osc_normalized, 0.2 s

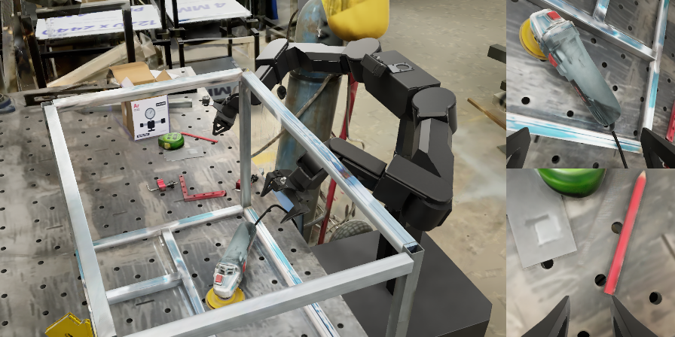R 491 -380 68, 45 -25 -86, -45 -89 3, 32. L 529 293 217, 60 -15 -78, 28 -88 39, 89. Camera 996 1425 1175, -28 -78 -56, -94 34 0

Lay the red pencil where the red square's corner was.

[-0.004, -0.049, -0.036, 0.010, -0.016, -0.071, 0.33, 0.000, 0.000, 0.000, 0.000, 0.000, 0.000, -0.80]
